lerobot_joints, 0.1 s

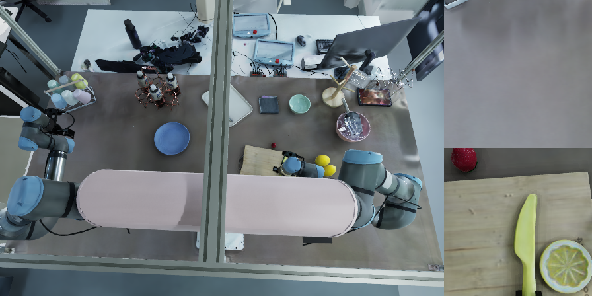R joints 21 -94 119 -72 96 88, 297 -354 39, 13 -3 -99, -24 -97 0, 18. L joints -93 -81 -92 -99 -135 0, 432 891 196, 5 3 -100, 3 -100 -3, 88. Camera -142 -28 1608, 35 2 -94, 3 -100 -1
{"right_j1.pos": 20.9, "right_j2.pos": -94.2, "right_j3.pos": 118.6, "right_j4.pos": -72.0, "right_j5.pos": 95.5, "right_j6.pos": 88.1, "right_grip.pos": 20, "left_j1.pos": -93.4, "left_j2.pos": -81.0, "left_j3.pos": -91.9, "left_j4.pos": -98.8, "left_j5.pos": -134.8, "left_j6.pos": -0.3, "left_grip.pos": 100}

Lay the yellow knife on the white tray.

{"right_j1.pos": 22.0, "right_j2.pos": -95.0, "right_j3.pos": 122.1, "right_j4.pos": -74.9, "right_j5.pos": 96.3, "right_j6.pos": 87.3, "right_grip.pos": 0, "left_j1.pos": -93.4, "left_j2.pos": -81.0, "left_j3.pos": -91.9, "left_j4.pos": -98.8, "left_j5.pos": -134.8, "left_j6.pos": -0.3, "left_grip.pos": 100}
